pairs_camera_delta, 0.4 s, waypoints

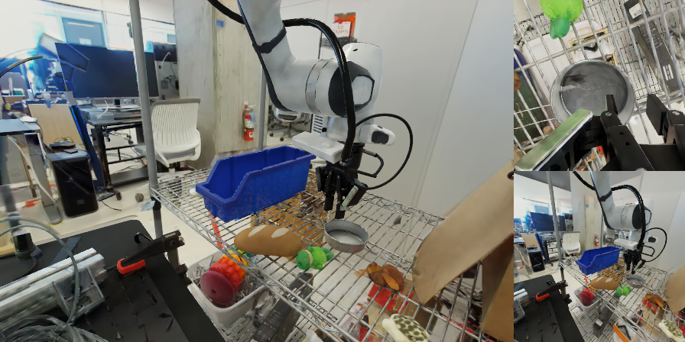R 181 91 589, -6 94 33, -42 -32 85, 36. Camera 352, 4 -94 -35

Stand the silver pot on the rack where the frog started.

position x=+4 y=+38 z=+25 rotation rx=+1.3 ry=+0.4 rz=-0.8 grip=-1
